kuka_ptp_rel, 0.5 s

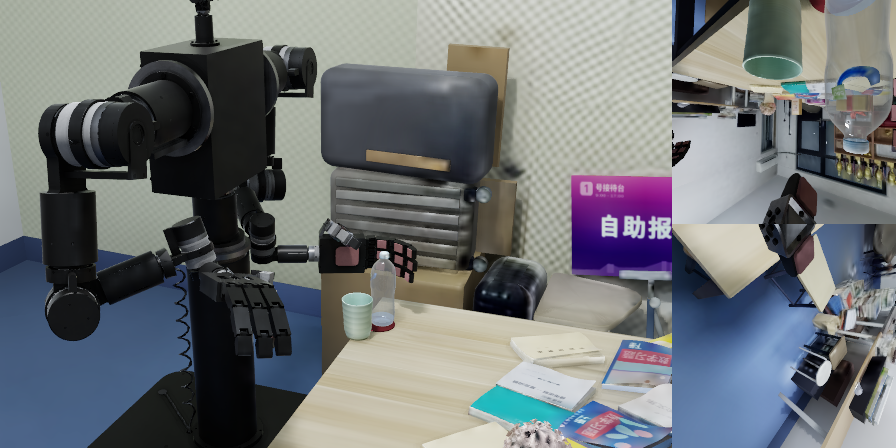R joints 95 -78 -132 -110 -90 86 64, 351 -477 256, 93 1 -36, 0 -100 -3, 117, tips -37 84 167, 69 210 227, 65 238 202, 64 257 170. L joints 87 102 137 63 99 -75 -15, 368 154 214, 64 -13 76, -77 -3 64, 118, tips -32 -93 164, 56 -218 211, 50 -244 186, 47 -261 153. Camera 939 -1678 1000, -32 88 -34, 94 34 0

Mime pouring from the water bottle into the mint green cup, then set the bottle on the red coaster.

L: PTP_REL {A1 6.56, A2 -3.99, A3 0.51, A4 11.17, A5 1.04, A6 0.56, A7 3.90}
L: GRIP(116.2)
L: SET_index({index_x -2.1, index_y 0.7, index_z -0.3})
L: SET_middle({middle_x -2.1, middle_y 0.7, middle_z -0.3})
L: SET_ring({ring_x -2.0, ring_y 0.7, ring_z -0.2})
